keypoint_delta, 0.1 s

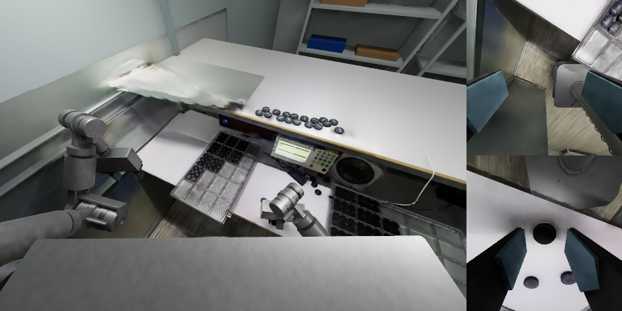R 186 715 204, 1 100 -1, -99 1 11, 42. L -412 549 324, 1 100 -1, 100 -1 2, 82. Base. Camera 752, 0 79 62, 100 0 0

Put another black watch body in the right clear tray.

R499506502503500501494500502 L500500500 B500500500
